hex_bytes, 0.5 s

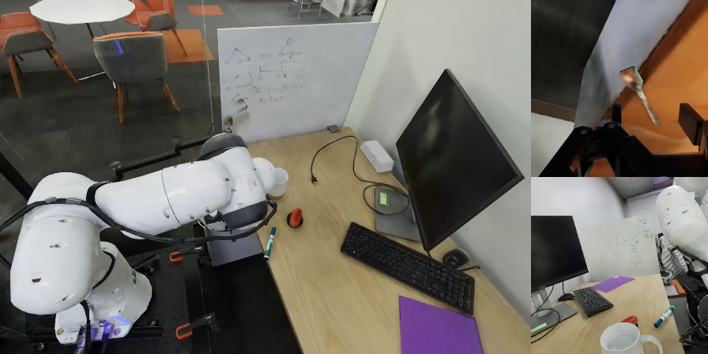R -93 1029 723, 29 90 33, -73 -2 68, 60. Camera 892, 6 74 68, 100 -8 0

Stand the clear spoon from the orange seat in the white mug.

8028028047F7807802538
